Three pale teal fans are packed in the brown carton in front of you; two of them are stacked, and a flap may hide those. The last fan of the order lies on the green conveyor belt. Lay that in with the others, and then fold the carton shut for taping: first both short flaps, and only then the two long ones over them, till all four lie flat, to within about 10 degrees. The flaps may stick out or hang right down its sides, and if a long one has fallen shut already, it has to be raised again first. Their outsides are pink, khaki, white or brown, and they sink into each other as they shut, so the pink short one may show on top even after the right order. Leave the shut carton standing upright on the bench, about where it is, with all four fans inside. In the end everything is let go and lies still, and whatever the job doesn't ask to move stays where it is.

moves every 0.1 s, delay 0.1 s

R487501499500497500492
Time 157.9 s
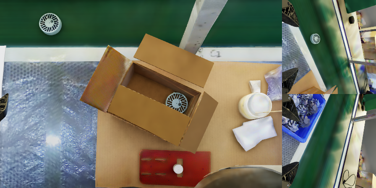C582 R689671285460558571588503547093e645652193 L414670287539557573588501452093e458652193

R474501498500493500492
R451503497500487500483e494495478 Le494490487
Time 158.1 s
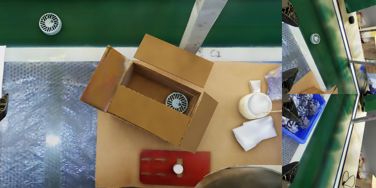C582 R684671285457558569586503551088e644652191 L414670287539557573588501452093e458652193

R437503496500484500486e494492472 Le492487483
R427507492499482500480 L500503497
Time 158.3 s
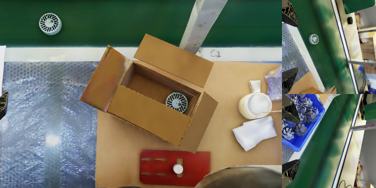C582 R672672285449557564580502560078e642651187 L414670287539557573588502452093e457651191

R423506493500481500486
R421504494500480501480e498491480
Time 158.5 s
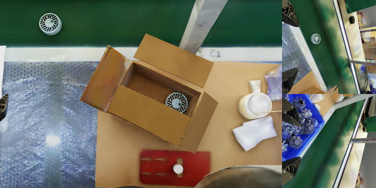C582 R656673284441557557571502570067e640650183 L414670287539557572588502452093e457650190

R421504494500479501486e506486481 Le493488485
R422506491499479500480 L502506510497500501500e488486488
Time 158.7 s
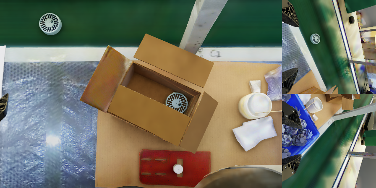C582 R641673284433557549560502580056e640649181 L414670288539556573588502452093e455649189

R421505493500480500486 L504514518493500503500
R421504494501480500480e515491501 L509516533493500503500
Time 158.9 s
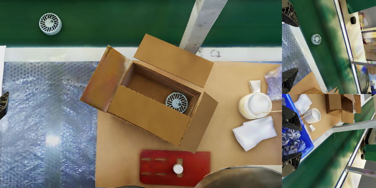C582 R625674284427557539548502587046e642647180 L414673291537561570588501453093e453647189

R421503493501480500486e522492508 L510519539493500503500
R421505490499479500480 L511521542493500503500
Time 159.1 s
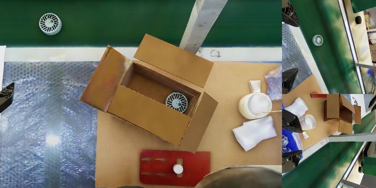C582 R609675283423557529536501593035e645646181 L416677298535566567588501453093e450646192

R420503492500479501486 L511522541492500503500
R421502494501479501480 L512524540491500503500
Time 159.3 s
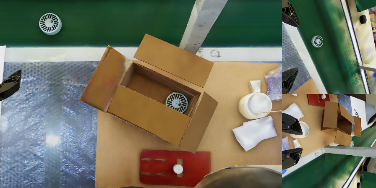C582 R593676282419557517522502597025e648647187 L418682306532570563589501454093e447646198

R421503493501479501485 L511525540491500504500
R421505492501479501480 L511527539491500504500
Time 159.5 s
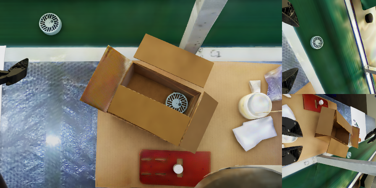C582 R577677282418556506508502600014e650650196 L420686314529575559589501455093e444645205

R422507491501479501486 L511528537490500504500
R425510491501480500493 L510530536489500504500
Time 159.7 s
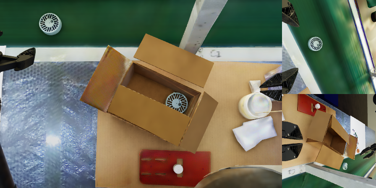C582 R562679281417556494494501600000e649653207 L422692321526580554589501455093e441644213

R427511491501481500500 L510532535489499504500
R432511490501482501500 L509534533488499504500
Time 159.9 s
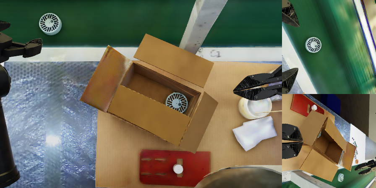C582 R547681280419556484481501598000e644657218 L423698329523585548590500456093e440642223

R437512490501482501500 L509535531487500505500
R454510493500487500500 L506529523490499505500
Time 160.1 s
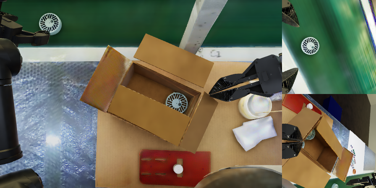C582 R534684278421556474469500595000e637659227 L425704335519590540590500457093e440641233

R468507495500491500500 L506525516492499503500
R485504498500496500500 L504517507495499501500
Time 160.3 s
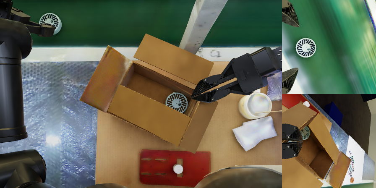C582 R527686277423556469463500593000e632660232 L426709339516592535590501457093e442640240

R495501499 L502508501
L499504497
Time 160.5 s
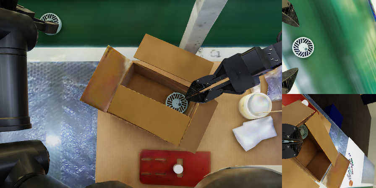C582 R526686277423556468462500592000e631660234 L427709340516593534590500457093e443639242

L499504497
L499505497
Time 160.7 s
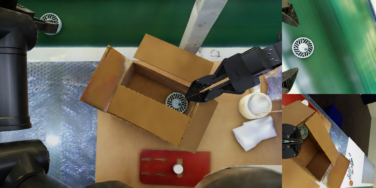C582 R526686277423556468462500592000e631660234 L427709340516593534590500457093e443639242

L499505497
L500503497
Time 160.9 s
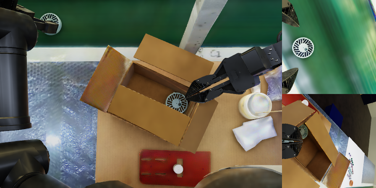C582 R526686277423556468462500592000e631660234 L426710340516593534591500458093e442639242

L500502498
hold
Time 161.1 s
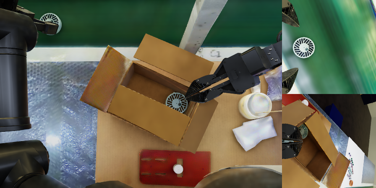C582 R526686277423556468462500592000e631660234 L426710339516593534591500458093e442639242

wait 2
R491504497503495503500
R483508494505491507500
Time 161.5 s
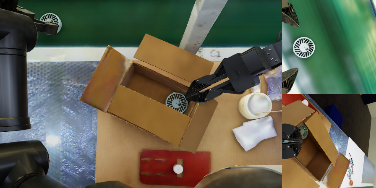C582 R525686277423555467459498591000e630661234 L426710339516593534591500458093e442639242

R476512492506488509500 L501510501497500501500
R474514492507487511500 L502519503494500503500
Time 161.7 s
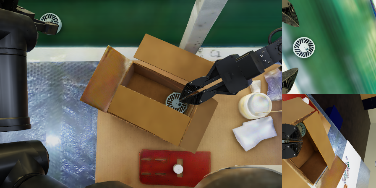C582 R520688275423552463451490587000e627661236 L426712339515593532591500458093e443639244

R473513492507487511500 L504522506492501503500
R475514492507487510500e484496521 L504522506492501503500
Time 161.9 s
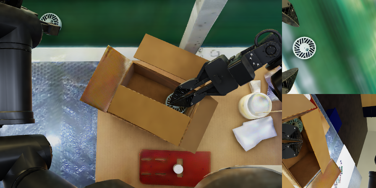C582 R515691273423548458444481581000e624661239 L426717340512595527590500457093e445639248

R482501493504492506500e494495517 L503517505496500501493
R492491494502498501500 L504514504499500500493
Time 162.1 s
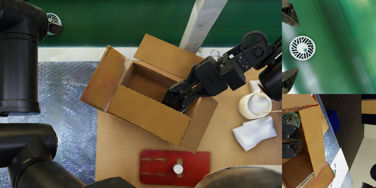C582 R510692272424546454440476576000e622660242 L427721340511597523590500457092e447639252

R494479491501500501500 L502513503500500500490
R495474488499500501500 L502512503500500500493
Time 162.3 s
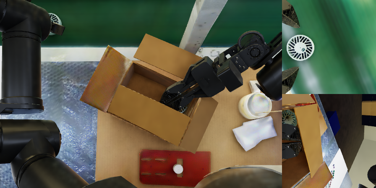C582 R509688271423546455440475576000e622660242 L427723341511597523590500457086e449639253

R493473480494500499500e503499500 L501507502500500500468
R491474474490500498500e502500500 L501502502500500500471
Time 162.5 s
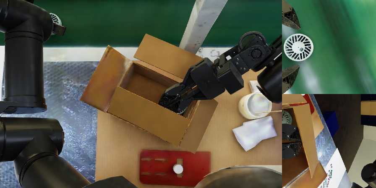C582 R507683267423544453440479577000e622660242 L427725341511597523590500457077e449639253

R488480469489499499500 L501500502500500500478
R486484467489499499500 L501500502500500500490
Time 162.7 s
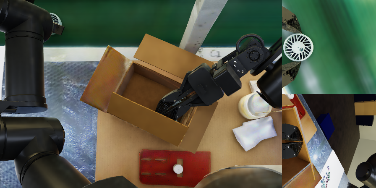C582 R505679262424542450440486579000e622660241 L427725341511597523590500457065e449639254

R487492468490499499500 L501500502500500500490
R489496471492498500500 L501500501500500500490
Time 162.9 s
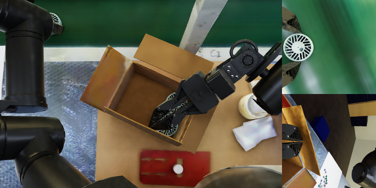C582 R502677256425538446439492579000e620661240 L427725341511597523590500457065e450639254

R494500483495499500500e501500500
R497499494e504498504
